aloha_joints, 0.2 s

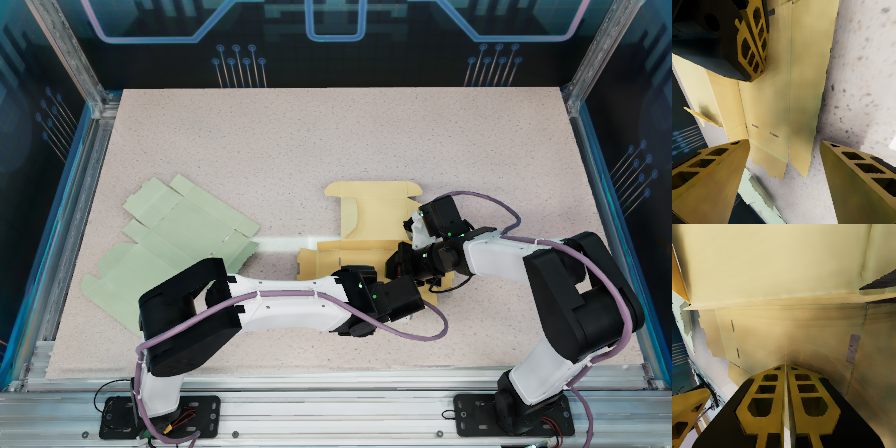R joints 23 94 40 -12 -27 32, 267 -109 14, 14 57 -81, 0 -82 -57, 0. L joints -71 111 72 -38 -30 24, 209 -37 44, 54 -2 -84, -84 1 -54, 70. Camera -163 7 951, 50 -1 -86, -1 -100 0
[-1.231, 1.940, 1.260, -0.664, -0.526, 0.415, 0.75, 0.394, 1.647, 0.704, -0.214, -0.479, 0.555, 0.00]

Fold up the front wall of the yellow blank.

[-1.217, 1.970, 1.269, -0.663, -0.514, 0.419, 0.76, 0.392, 1.657, 0.702, -0.241, -0.453, 0.552, 0.00]
